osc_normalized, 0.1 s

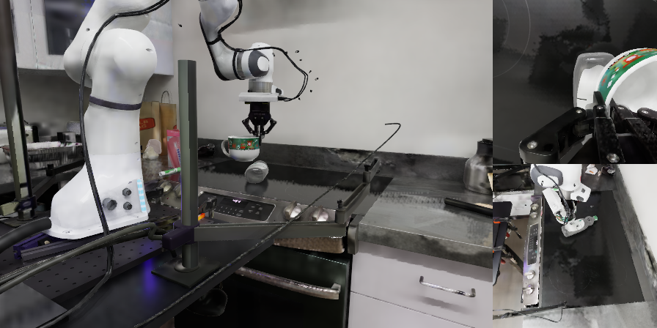R 601 -20 148, -4 0 -100, -35 94 2, 6. Camera -444 -625 295, 83 52 -19, 53 -85 0

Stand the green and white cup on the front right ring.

[0.019, -0.123, -0.006, 0.002, 0.002, 0.190, 1.00]
